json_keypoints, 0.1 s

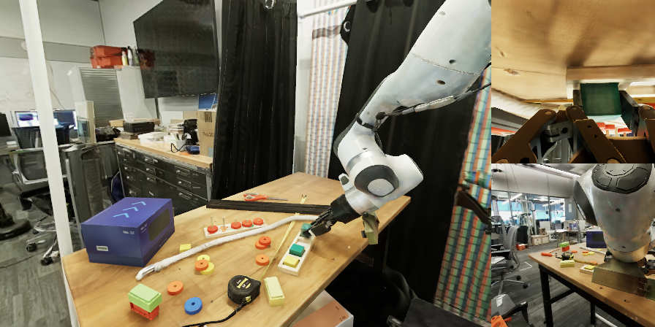R 482 -131 30, 68 21 -70, -29 96 2, 37. Camera 115 474 432, 71 -66 -25, -68 -73 -3
{"arm": {"points": [399.8, -157.1, 113.9, 489.7, -158.7, 29.4, 473.5, -104.1, 30.3]}}

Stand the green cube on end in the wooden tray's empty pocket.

{"arm": {"points": [397.2, -156.5, 113.0, 481.6, -140.0, 28.7, 475.8, -120.6, 29.1]}}
